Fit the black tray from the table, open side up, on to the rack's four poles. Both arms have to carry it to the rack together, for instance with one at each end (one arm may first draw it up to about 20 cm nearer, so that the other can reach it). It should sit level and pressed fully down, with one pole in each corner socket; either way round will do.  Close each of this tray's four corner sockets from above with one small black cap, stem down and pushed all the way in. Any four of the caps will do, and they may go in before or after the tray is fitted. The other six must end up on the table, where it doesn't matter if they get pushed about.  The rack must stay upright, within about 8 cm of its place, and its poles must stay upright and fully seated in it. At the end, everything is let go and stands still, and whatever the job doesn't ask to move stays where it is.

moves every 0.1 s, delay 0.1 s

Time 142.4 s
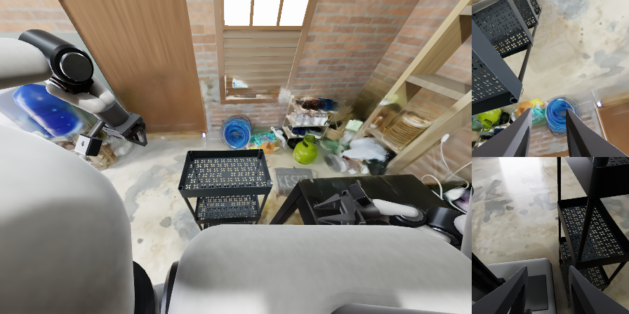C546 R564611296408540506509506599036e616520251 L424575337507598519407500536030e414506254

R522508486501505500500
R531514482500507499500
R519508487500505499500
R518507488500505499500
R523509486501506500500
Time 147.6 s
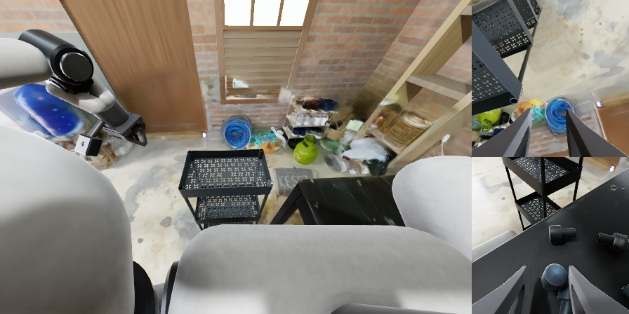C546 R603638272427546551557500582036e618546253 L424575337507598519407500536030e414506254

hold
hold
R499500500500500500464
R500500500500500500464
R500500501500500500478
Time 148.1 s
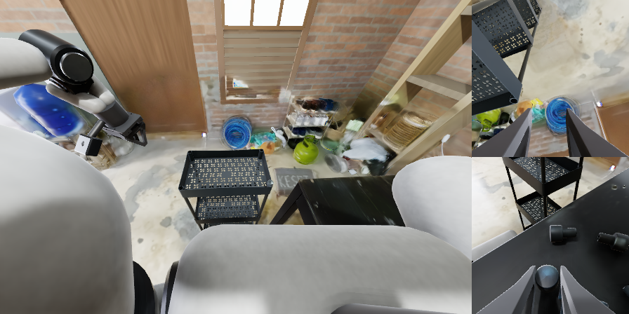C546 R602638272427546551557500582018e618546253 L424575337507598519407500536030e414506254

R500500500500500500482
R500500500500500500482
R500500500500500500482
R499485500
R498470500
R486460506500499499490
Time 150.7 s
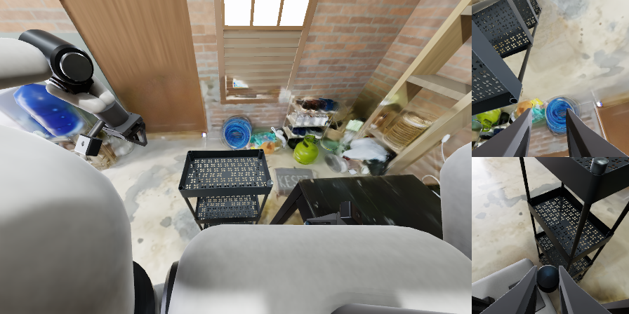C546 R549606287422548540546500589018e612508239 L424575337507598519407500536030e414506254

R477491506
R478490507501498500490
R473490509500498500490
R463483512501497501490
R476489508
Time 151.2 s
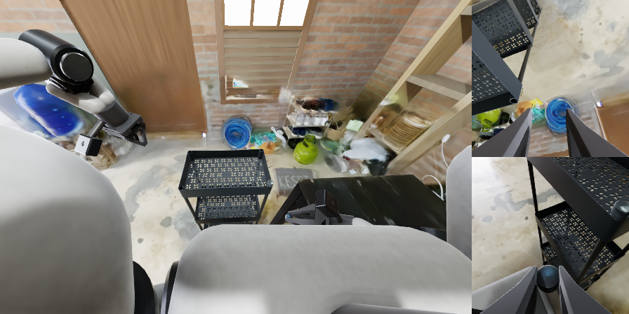C546 R532600291420548536541501591018e612510240 L424575337507598519407500536030e414506254

R478490509501498501490
R473491511501498500490
R463484512502497501490
R475488508
R476490508501497501490
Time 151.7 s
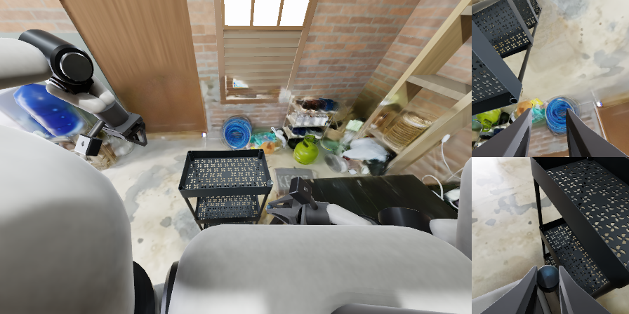C546 R521596295419548533538500593018e614515245 L424575337507598519407500536030e414506254

R471492510500497500490
R463489511501496501490
R474492507501497501490e496508532
R474493507502497500490e492507535
R472495512502497499490
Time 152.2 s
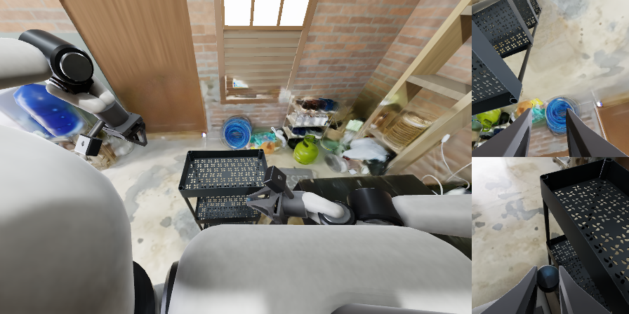C546 R507592298418548530534501594018e613522260 L424575337507598519407500536030e414506254

R463492512502496500490
R475496506
R476499505500497500490e485508532
R471500510500497500490e480508538
R463497511501495500490
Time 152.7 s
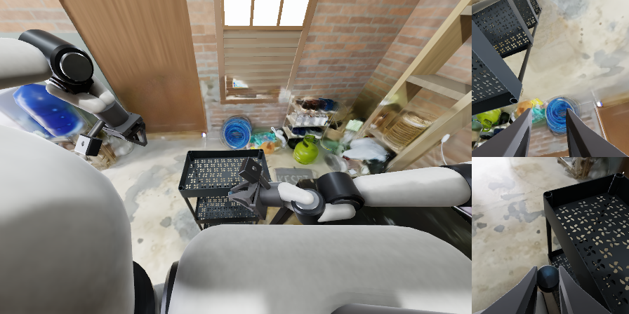C546 R492590303416548525529500596018e607529276 L424575337507598519407500536030e414506254

R474496506501496500490
R476499507501497500490
R471502510500497499490
R463500512500495500490
R474500505500496500490e479506521
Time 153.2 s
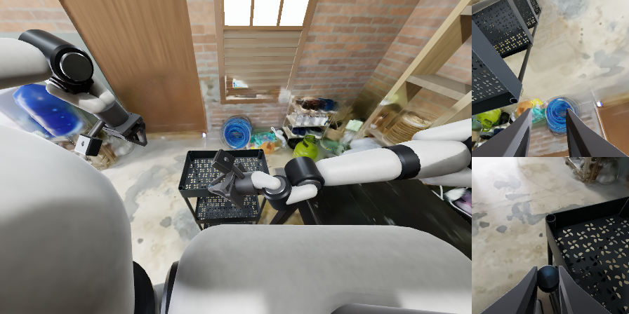C546 R479589307415549520523499597018e598534290 L424575337507598519407500536030e414506254

R475502506500496500490e478505519
R472502508500495500490
R469501508500494500490
R474501504500494500490
R485501502500497500490
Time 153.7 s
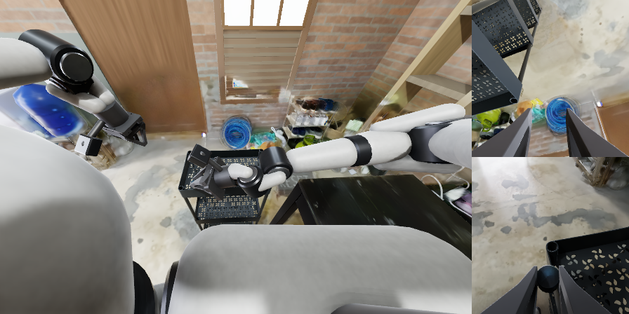C546 R465591310414549513514499599018e587538300 L424575337507598519407500536030e414506254

R488501502500496500490
R487501504499494500490
R487501505500494500490
R490500503500495500490e493508504
R491501501500496500490e495508503
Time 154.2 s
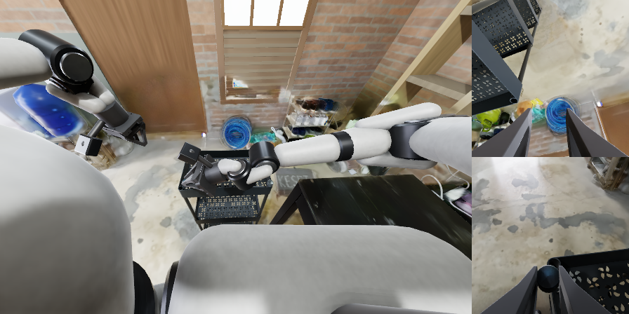C546 R460591311413550505505499600018e582539302 L424575337507598519407500536030e414506254

R492501503500497500490
R494502502
R494500503500497500490
R493499503500497500490
R494499503
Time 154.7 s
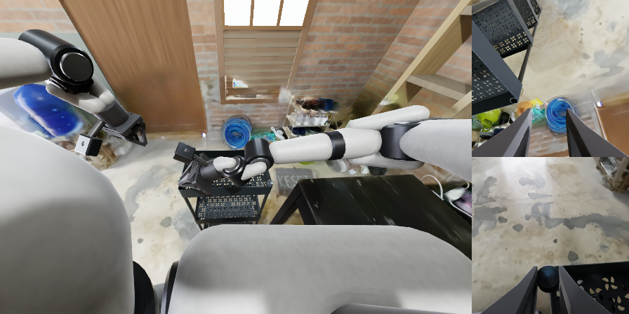C546 R457592312413550501501500600018e580541304 L424575337507598519407500536030e414506254

R496500501
R498500501
R500500502
R499500502
R499500502
hold
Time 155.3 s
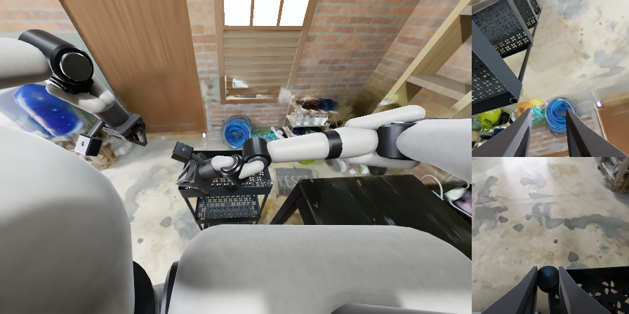C546 R456592312413550501500500600018e579541304 L424575337507598519407500536030e414506254

hold
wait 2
R496502502
R493504504
R492504503
R494504501
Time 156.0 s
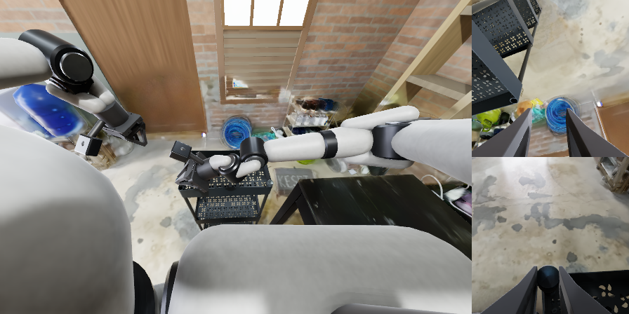C546 R454593314413550501500499600018e577542305 L424575337507598519407500536030e414506254

R495503501
R497504501
R499505500
R500506499
R500505498
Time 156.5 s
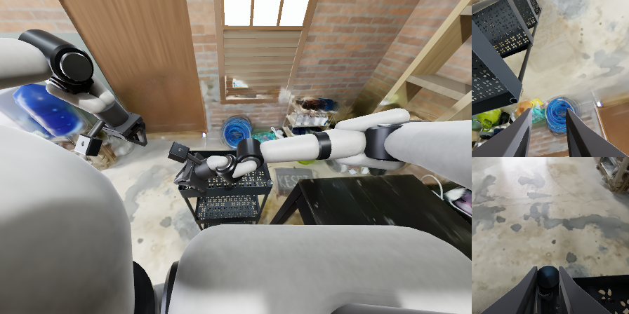C546 R453594315413550501501499600018e576543305 L424575337507598519407500536030e414506254

R500503498
R500502497
R500502497
R500502497
R500502497
hold
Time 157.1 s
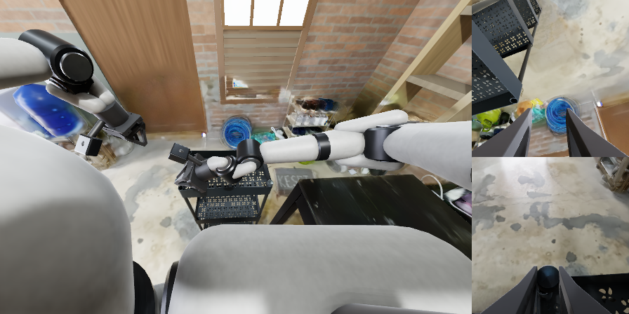C546 R453595315414550501500499600018e575544305 L424575337507598519407500536030e414506254

hold
hold
R499501499
R498503498
R499506498
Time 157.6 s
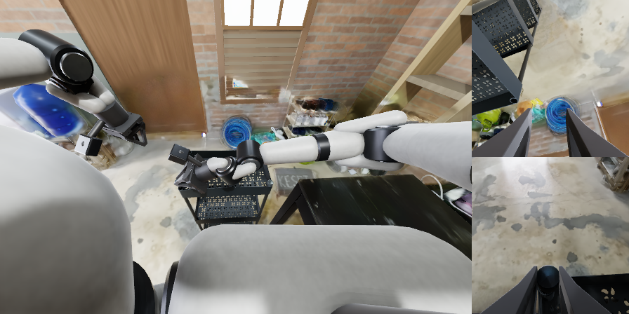C546 R453596314414550500500499600018e575544305 L424575337507598519407500536030e414506254

R500509499
R500509501
R500507501
R499505500
R500505500
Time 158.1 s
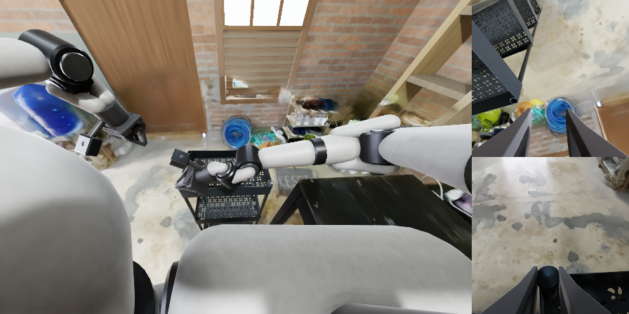C546 R452600313413550500500499600018e575547305 L424575337507598519407500536030e414506254

R500506501
R500506501
R500504501
R501504500
R502504500
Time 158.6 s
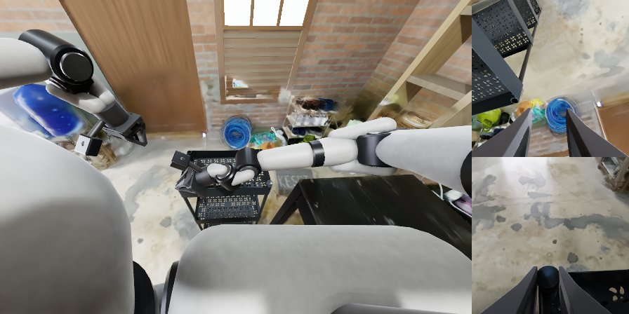C546 R452601314413549501500499600018e574548305 L424575337507598519407500536030e414506254

R502504500
R502503501
R502503501
R502503501
R501503500
R501502500
R501502500
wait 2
R501501500500499500516
R501501500500499500516
R501501500500499500513
R498495501
R498495500
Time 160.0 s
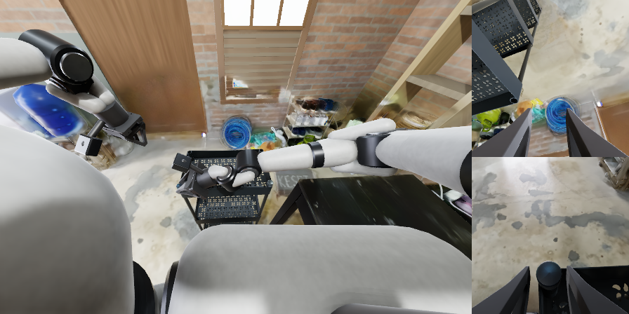C546 R453603313414550500499500600031e574548305 L424575337507598519407500536030e414506254

R498495500
R499496501
R502483500
R506469498
R518472495500501498500
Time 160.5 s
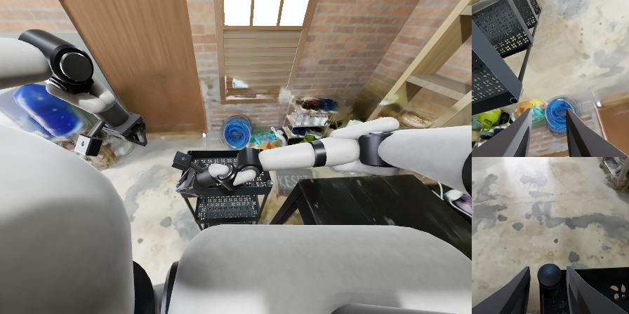C546 R453597313413549499499500600031e577545304 L424575337507598519407500536030e414506254

R531487494499503495500
R539497494498504493500
R526499496499503496500
R524498496499503496500e519492488
R531499492498503495500e523489484
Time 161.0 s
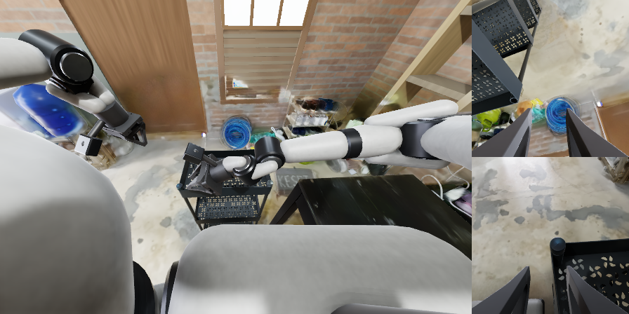C546 R465592310416554501502502600032e586536300 L424575337507598519407500536030e414506254

R537498491498503495500
R527501497499503496500
R527502494498502496500
R531501490497502495500
R537501489497503494500
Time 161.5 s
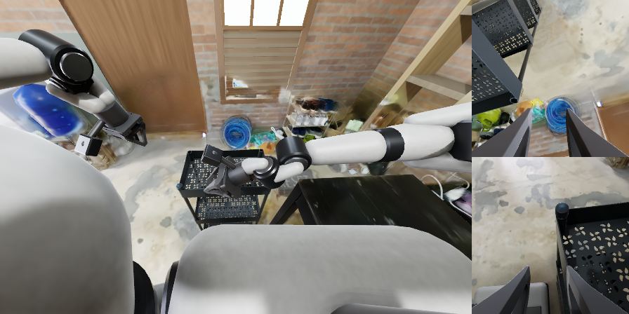C546 R481591306420560502506505600032e597529291 L424575337507598519407500536030e414506254

R526501494498503496500
R526503493498502496500e510476479
R531504490498502495500e510472474
R536502491498503495500
R523499495499502498500
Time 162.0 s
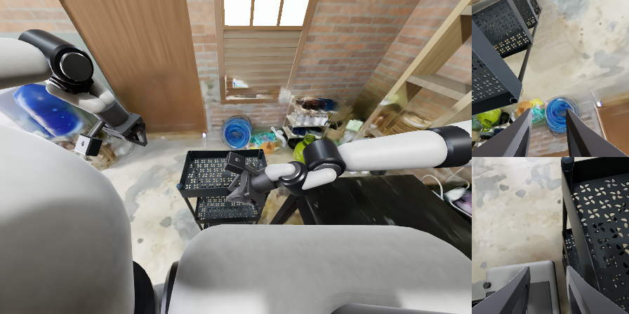C546 R497593302426568503511508599032e604518278 L424575337507598519407500536030e414506254

R523503494499502497500
R528505491498502496500
R535507490497503495500e505478466
R524505495499503497500e500481477
R523505499500503497500
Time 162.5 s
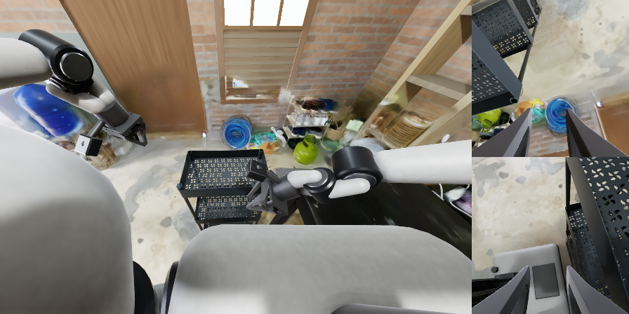C546 R511597297431573503515511598032e608511265 L424575337507598519407500536030e414506254

R529509497499503496500
R536513492497504494500
R524508497499503496500
R524508497499503496500
R530513493498503495500
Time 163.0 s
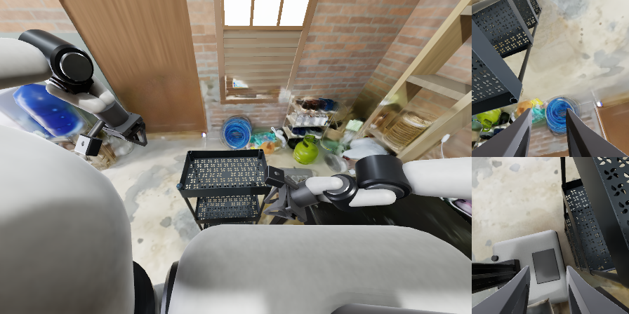C546 R522600295436577503519512597032e609508254 L424575337507598519407500536030e414506254

R537515493497504493500
R525510497498503495500
R524510496498503495500
R530513492498503494500
R537516491497504493500
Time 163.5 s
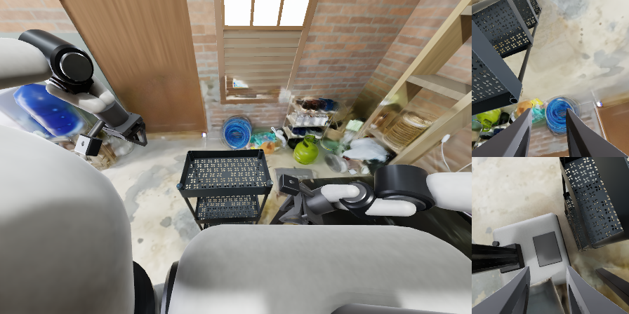C546 R536607291443582503525514596032e609506245 L424575337507598519407500536030e414506254

R526510495498503495500
R525509495498504495500
R530512492497504494500
R537516491496505492500
R525510495498503495500
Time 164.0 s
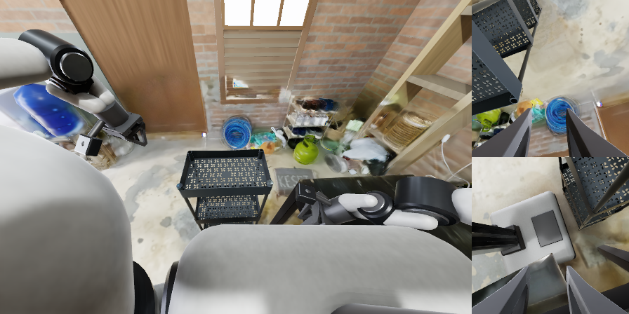C546 R549612289451587502531515594032e609506237 L424575337507598519407500536030e414506254

R524509494498503495500
R530512491497504493500
R537515490496505492500
R524510493497503495500
R524510494497504494500
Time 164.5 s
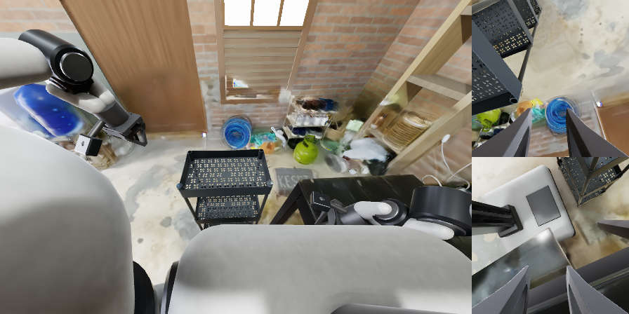C546 R564618285461592501539515591032e608506232 L424575337507598519407500536030e414506254

R529513491496505492500
R537516489495506490500
R525510492497504493500
R524511492496504493500
R530514491495505490500
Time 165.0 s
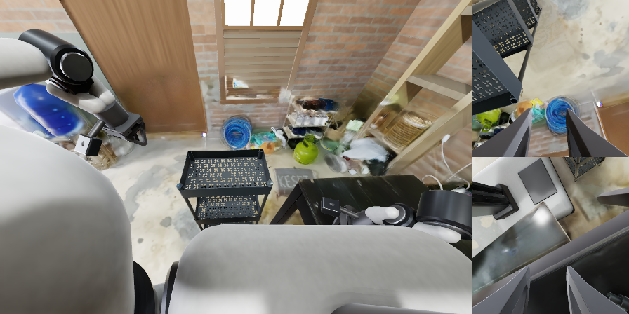C546 R576622282471596498546516588032e609507232 L424575337507598519407500536030e414506254

R537516490495506488500
R520509494497503494500e505503504
R521509494496504492500e506505507
R525512488494507489500
R522515482493507491500
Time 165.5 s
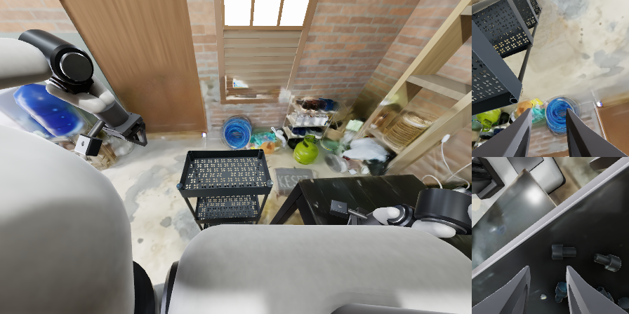C546 R592629279490599492557512581032e610508237 L424575337507598519407500536030e414506254

R520510491495506491500
R521508496495505489500
R516507497496504490500
R510505498498503493500
R509504497496504492500
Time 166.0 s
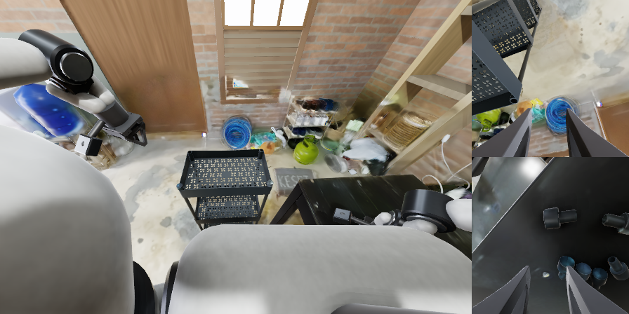C546 R600632276503599485565510575032e612511245 L424575337507598519407500536030e414506254

R510504498495505489500
R508504499496504489500
R504503498497502494500
R505503498497502495500
R507502500497503494500e504510508
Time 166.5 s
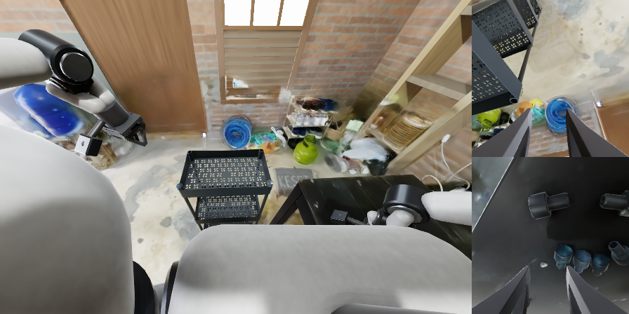C546 R603634275514596478571505570032e613514251 L424575337507598519407500536030e414506254

R506503499497503493500e504512510
R504504493496504493500
R504504490495504494500
R503502500498501496500
R502500501
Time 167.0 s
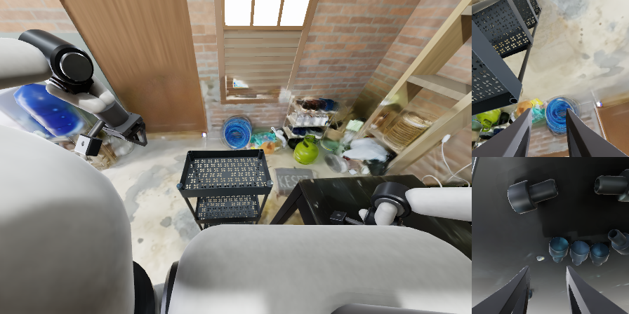C546 R605635274523593472576501565032e614519256 L424575337507598519407500536030e414506254

hold
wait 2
R502507500
R502513500
R500515500
R498513502
